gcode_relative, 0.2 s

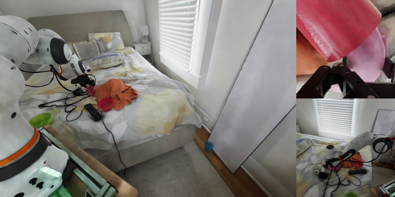R 574 -562 -6, 11 -19 -98, 86 51 -1, 58. Camera -425 -42 527, 46 -67 -59, -86 -51 -8

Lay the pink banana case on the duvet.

G91 G1 X0.0 Y0.0 Z0.0 A0.0 B0.2 C0.1 S18.2
